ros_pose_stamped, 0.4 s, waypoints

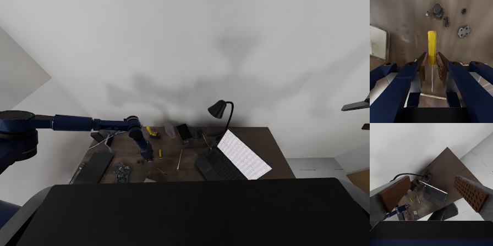R 254 -513 564, 54 12 -83, -54 -71 -45, 75. L 341 258 65, 0 1 -100, 100 8 0, 16. Base. Camera 21 2 861, 62 2 -78, -2 -100 -4
right_pose: {position: {x: 0.2535, y: -0.5128, z: 0.5638}, orientation: {x: -0.893, y: 0.346, z: -0.241, w: 0.158}}
right_gripper: {position: 0.0754}
left_pose: {position: {x: 0.3413, y: 0.2575, z: 0.0654}, orientation: {x: -0.679, y: -0.735, z: 0.000, w: 0.003}}
left_gripper: {position: 0.0158}
base: {forward: 0.0000, left: 0.0000, turn_left: 0.000}

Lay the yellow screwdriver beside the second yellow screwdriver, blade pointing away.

right_pose: {position: {x: 0.2536, y: -0.5124, z: 0.5640}, orientation: {x: -0.893, y: 0.345, z: -0.241, w: 0.159}}
left_pose: {position: {x: 0.3412, y: 0.2556, z: 0.0674}, orientation: {x: -0.660, y: -0.751, z: 0.001, w: 0.004}}
left_gripper: {position: 0.0113}
base: {forward: -0.0001, left: 0.0001, turn_left: 0.001}
